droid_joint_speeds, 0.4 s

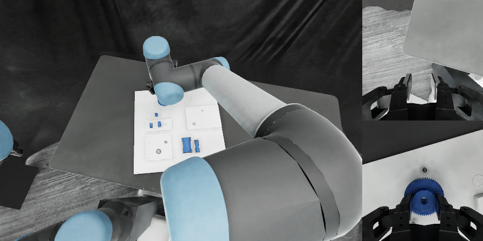R joints -153 -57 93 -125 -90 28, 514 168 66, 0 1 -100, -1 -100 -1, 31. L joints -149 -121 125 -95 -90 16, 164 506 268, 0 0 -100, 26 -96 0, 29. Camera 143 26 758, 37 7 -93, 18 -98 0

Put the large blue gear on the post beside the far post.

[0.00, 0.01, 0.01, -0.02, 0.00, 0.00, 1.00, 0.00, 0.00, 0.00, 0.00, 0.00, 0.00, 0.66]
